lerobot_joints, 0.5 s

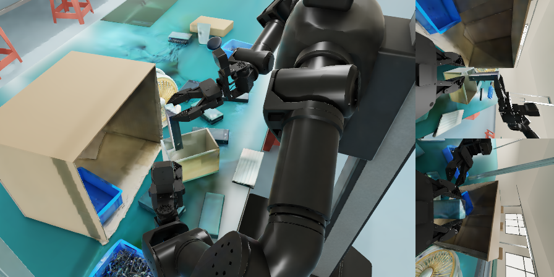R joints -53 -54 96 -131 -53 -1 -37, 394 44 265, 70 67 -25, 69 -72 0, 61. L joints 13 72 -34 -104 44 -28 -24, 351 171 173, 47 -85 -24, -88 -48 0, 30. Camera 7 705 872, 27 -67 -69, -93 -38 0
{"right_j1.pos": -53.1, "right_j2.pos": -54.1, "right_j3.pos": 95.7, "right_j4.pos": -131.4, "right_j5.pos": -52.8, "right_j6.pos": -1.3, "right_j7.pos": -37.2, "right_grip.pos": 66, "left_j1.pos": 13.1, "left_j2.pos": 71.8, "left_j3.pos": -33.7, "left_j4.pos": -104.5, "left_j5.pos": 43.5, "left_j6.pos": -27.6, "left_j7.pos": -23.8, "left_grip.pos": 32}

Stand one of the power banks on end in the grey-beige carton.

{"right_j1.pos": -53.6, "right_j2.pos": -52.5, "right_j3.pos": 94.8, "right_j4.pos": -131.2, "right_j5.pos": -52.8, "right_j6.pos": -1.4, "right_j7.pos": -38.0, "right_grip.pos": 46, "left_j1.pos": 13.1, "left_j2.pos": 71.8, "left_j3.pos": -33.7, "left_j4.pos": -104.5, "left_j5.pos": 43.5, "left_j6.pos": -27.6, "left_j7.pos": -23.8, "left_grip.pos": 32}
